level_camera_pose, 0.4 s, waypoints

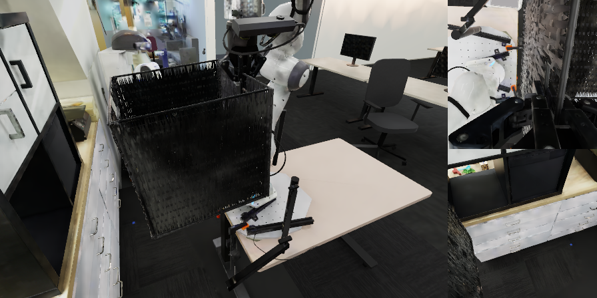R 49 197 620, 3 100 3, -92 4 -38, 7. Camera 791, 0 53 85, 100 0 0
R512549405503600503408504462007

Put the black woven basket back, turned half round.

R473576406497600500400497497000
